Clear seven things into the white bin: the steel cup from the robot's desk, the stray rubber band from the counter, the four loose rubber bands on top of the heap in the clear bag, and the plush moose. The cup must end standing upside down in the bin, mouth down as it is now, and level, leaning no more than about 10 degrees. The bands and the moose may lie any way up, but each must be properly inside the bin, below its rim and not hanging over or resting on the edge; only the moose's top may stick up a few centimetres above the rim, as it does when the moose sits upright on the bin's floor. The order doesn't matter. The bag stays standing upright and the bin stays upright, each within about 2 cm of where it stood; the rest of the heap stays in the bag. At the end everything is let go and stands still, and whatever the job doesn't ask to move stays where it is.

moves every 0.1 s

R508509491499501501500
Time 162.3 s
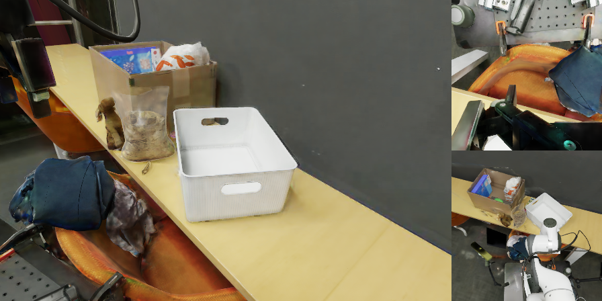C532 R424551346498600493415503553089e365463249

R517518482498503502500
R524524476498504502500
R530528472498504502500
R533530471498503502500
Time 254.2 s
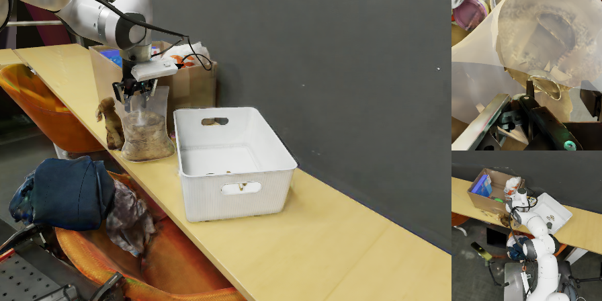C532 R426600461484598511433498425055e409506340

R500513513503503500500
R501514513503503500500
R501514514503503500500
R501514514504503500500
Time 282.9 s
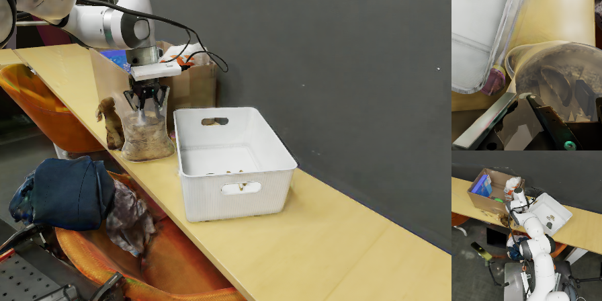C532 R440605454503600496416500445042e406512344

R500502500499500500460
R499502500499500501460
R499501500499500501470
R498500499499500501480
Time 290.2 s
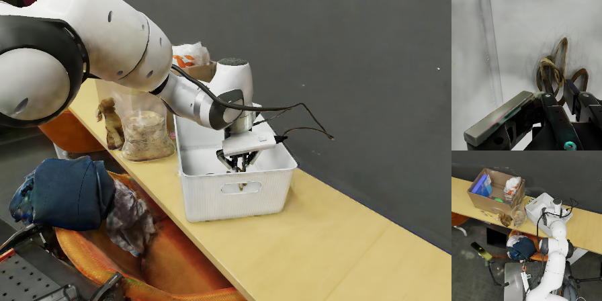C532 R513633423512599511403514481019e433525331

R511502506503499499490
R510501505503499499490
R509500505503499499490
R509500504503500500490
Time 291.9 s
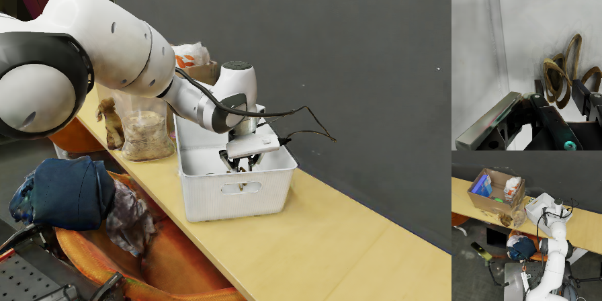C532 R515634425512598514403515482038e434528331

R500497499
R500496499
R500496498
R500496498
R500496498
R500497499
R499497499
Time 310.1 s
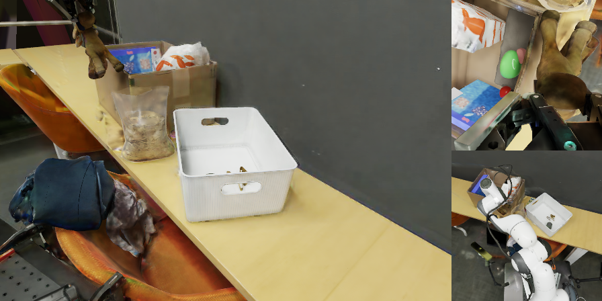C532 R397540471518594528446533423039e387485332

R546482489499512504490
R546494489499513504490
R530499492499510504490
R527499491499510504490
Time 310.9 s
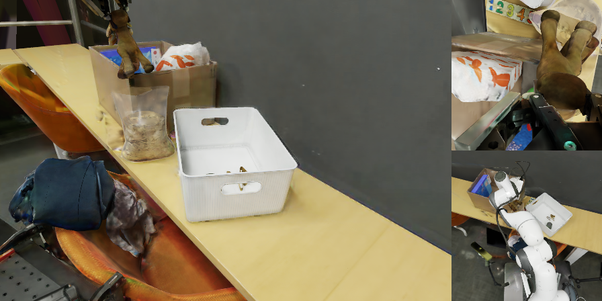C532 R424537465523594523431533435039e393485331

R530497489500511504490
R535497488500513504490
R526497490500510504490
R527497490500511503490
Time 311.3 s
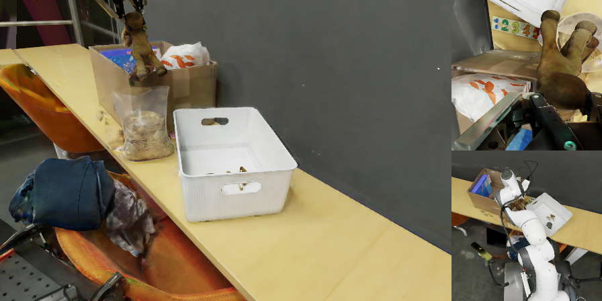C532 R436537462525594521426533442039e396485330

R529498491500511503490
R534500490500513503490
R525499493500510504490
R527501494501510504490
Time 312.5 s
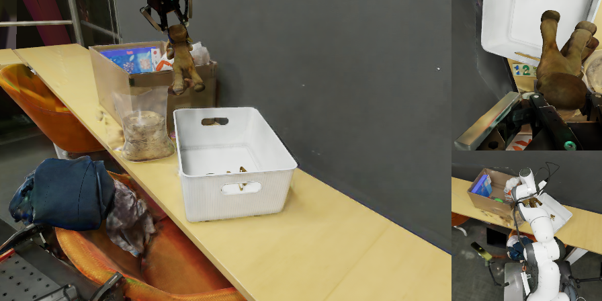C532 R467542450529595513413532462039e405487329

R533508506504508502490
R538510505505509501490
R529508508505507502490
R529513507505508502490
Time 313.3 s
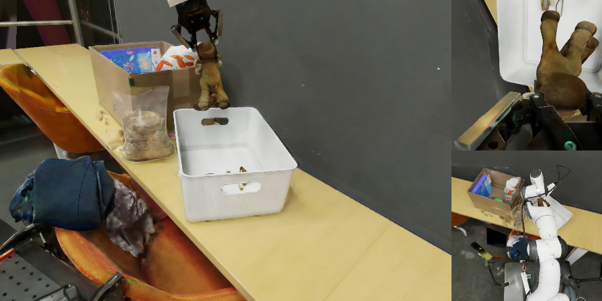C532 R487553445532594510409533476038e411493331

R516541511503503502490
R508544511503502502490
R503546512503502502490
R499545511503502502490
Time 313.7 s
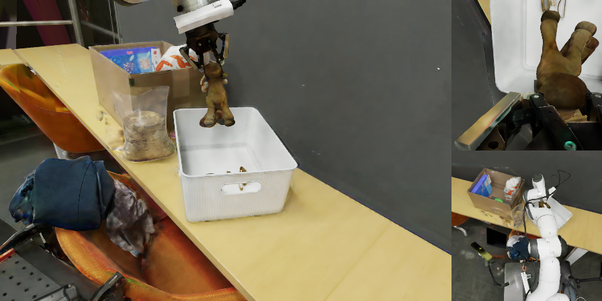C532 R490566446531595509408532477038e414498333

R498546510503502502490
R499546509503501501490
R499544508
R500545507502502501490
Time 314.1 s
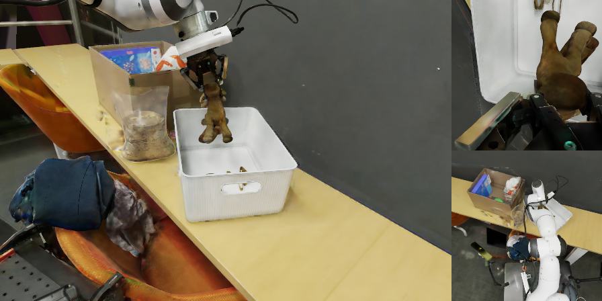C532 R490580446530595510408531477038e415501335

R500545507
R501542508
R501530508
R501525508
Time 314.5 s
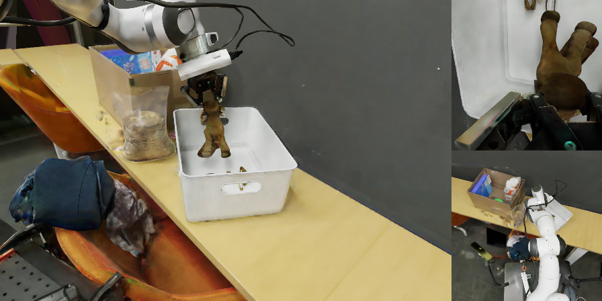C532 R490593446528595509407530477038e416505336

R501521508
R501519508
R501518508501501499490
R502516508
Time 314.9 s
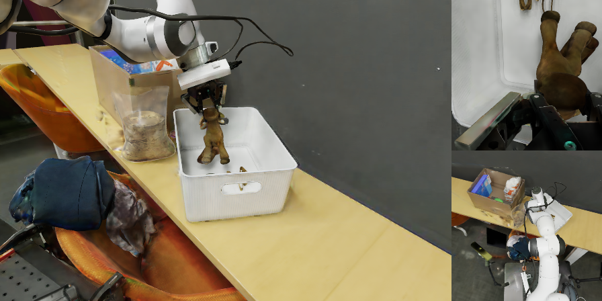C532 R489598446528596509407529477038e416507337

R502513509
R503511510
R503510510502501499490
R503509510502501498490
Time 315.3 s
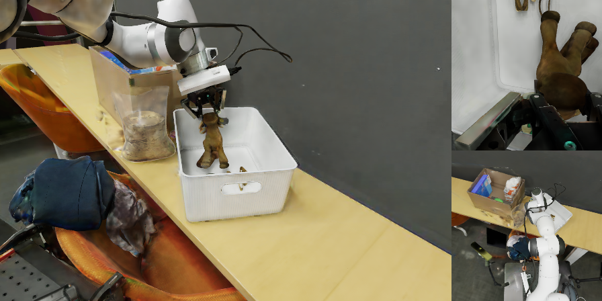C532 R489602445527596508407529477038e417509337

R504509511503501498490
R504506511503501498490
R503504510502502498490
R503502509
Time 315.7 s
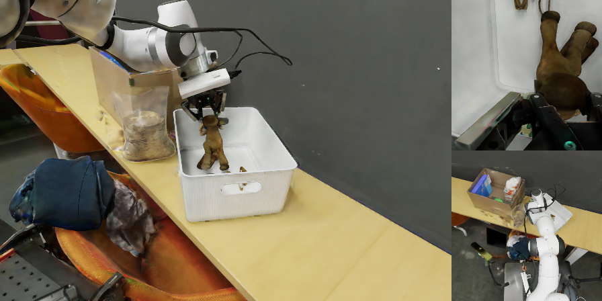C532 R489604446528596509407529477038e417510338

R503500509
R503500509
R503500509
R503500509
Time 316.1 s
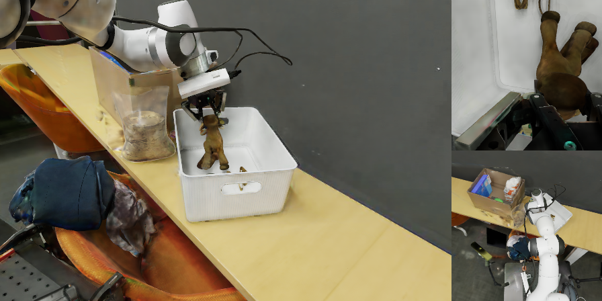C532 R489604446528596509407529478038e417510338

R502501508
R502501506
R501501503
hold
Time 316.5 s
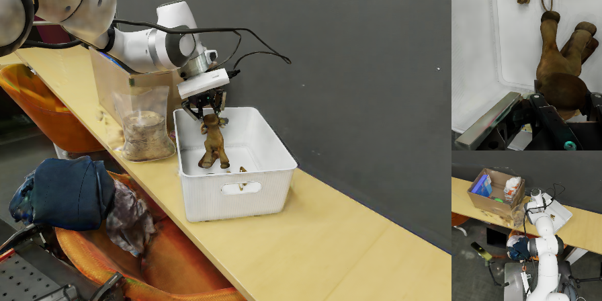C532 R490604448529595510407531479038e417512339

hold
R501499498
R500499498
hold
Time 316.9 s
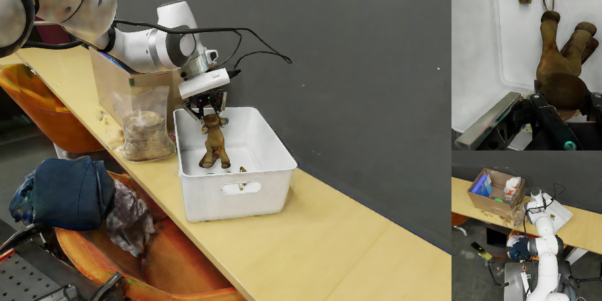C532 R490604448530595510407531479038e417512339

hold
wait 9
R499500498500499501540
R499500499500499501540
R499500499500499501540
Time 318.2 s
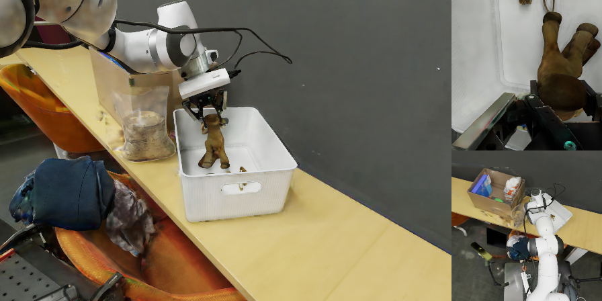C532 R490604448530595510407531479052e417512339

R498500499500499501540
R498500499500499501533
R498500499500499501522
R498500499500499501512
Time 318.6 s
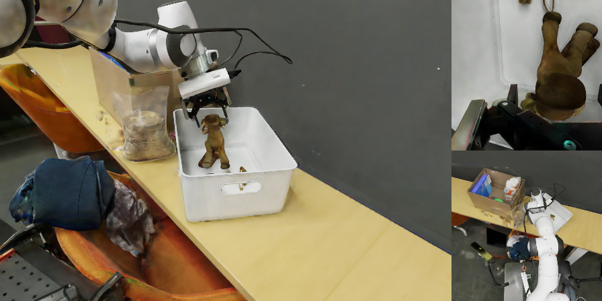C532 R490604448529595510407531479086e417512339

hold
hold
hold
hold
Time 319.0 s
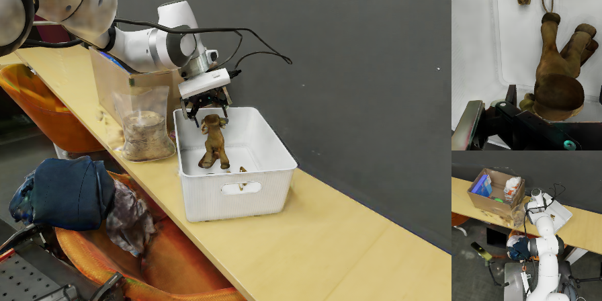C532 R490604448529595510407530478089e417512339

hold
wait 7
R493479499
R487457496
R483439488
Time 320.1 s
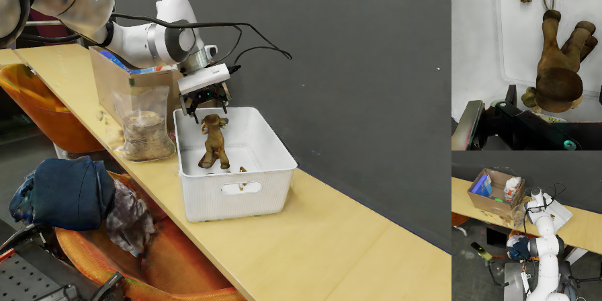C532 R490601448529595511407531478089e417510338

R480429479
R484432460
R488440446496501501500
R494449434496501502500
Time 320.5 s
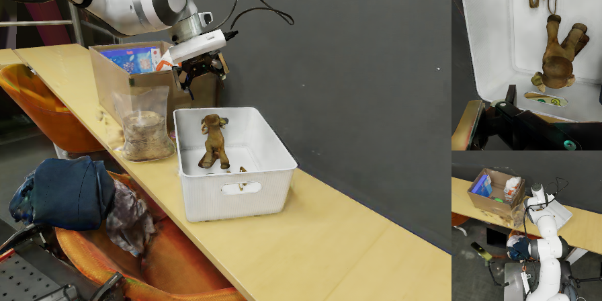C532 R487577442531594513408533479089e412492329

R498455428496501502500
R499457426497501502500
R499457427497501502500
R496470447
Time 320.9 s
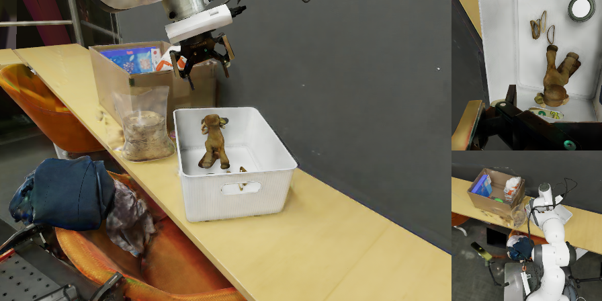C532 R489565426530595511408532478089e409479318

R494483467
R492496484
R493503494
R496504499
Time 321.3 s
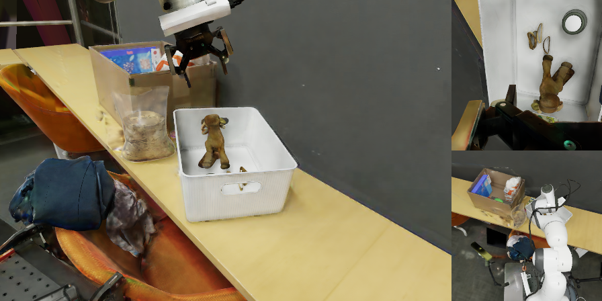C532 R488561417530595510408531478089e406473311

hold
hold
R501498502
R501498501
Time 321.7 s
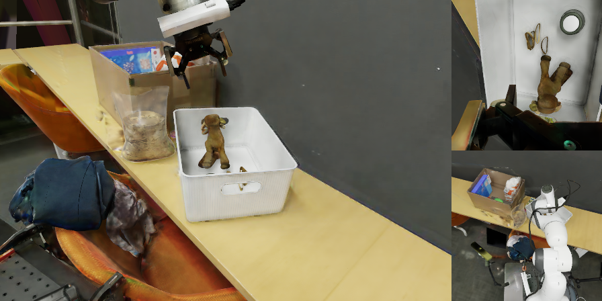C532 R487562417529595510407530478089e406473311

R501498501
R501498501
R501498501
hold
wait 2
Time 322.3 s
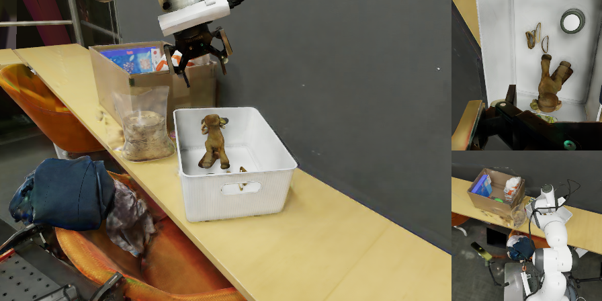C532 R487561417529595510407531478089e406473311

hold
R501501500
R502501500
R502501501
R501501501
R501502501
R501502501
R501502501
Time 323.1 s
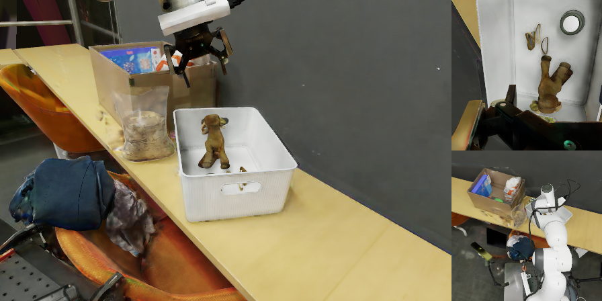C532 R488561417529595510407530478089e406473311

hold
hold
hold
hold
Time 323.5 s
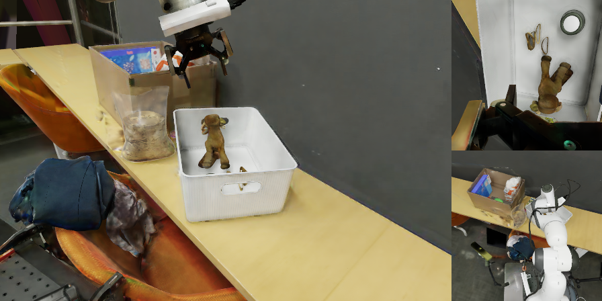C532 R488561417529595510407530478089e406474312

hold
hold
hold
hold
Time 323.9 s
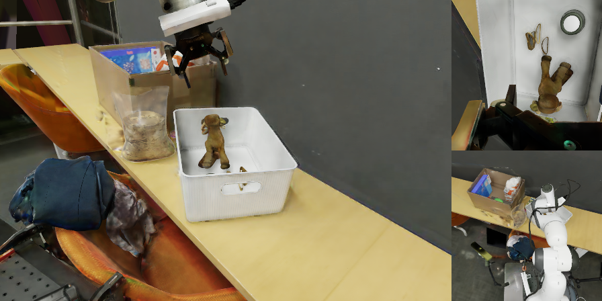C532 R488561417529595510407530478089e406474312

hold
hold
hold
hold
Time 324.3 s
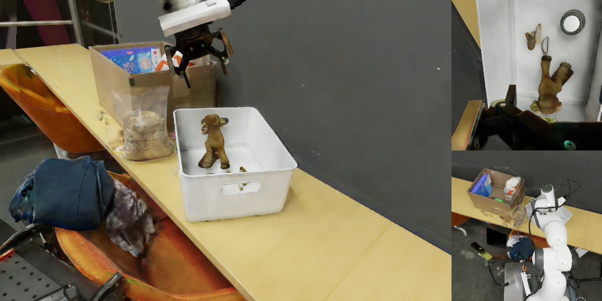C532 R488561417529595510407530478089e406474312

hold
hold
hold
hold
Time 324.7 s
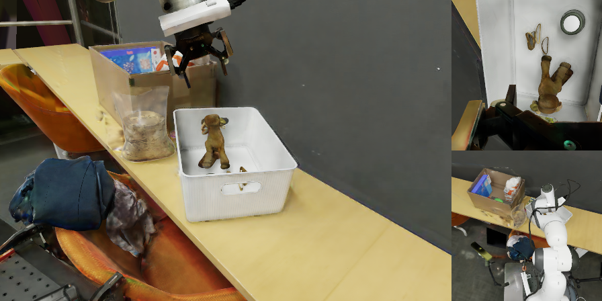C532 R488561417529595510407530478089e406474312

done
